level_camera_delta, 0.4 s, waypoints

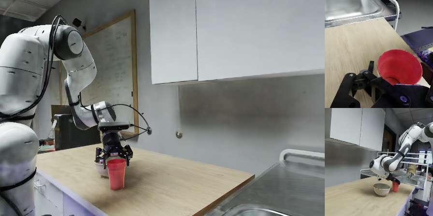R -185 251 824, 32 51 -80, -93 0 -38, 87. Camera 341, 0 3 100, 100 2 0

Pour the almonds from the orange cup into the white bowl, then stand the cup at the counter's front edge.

R490450530501500501501
